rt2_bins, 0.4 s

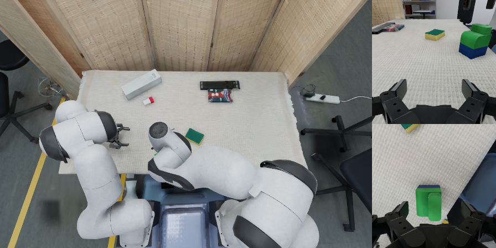R 289 98 142, 0 1 -100, -89 -46 -1, 85. L 411 329 49, 4 -94 -34, -100 -4 0, 85. Camera 36 4 1104, 40 -1 -92, 0 -100 1

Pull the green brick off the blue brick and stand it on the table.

0 127 134 125 128 128 128 0 128 128 127 128 128 128 0
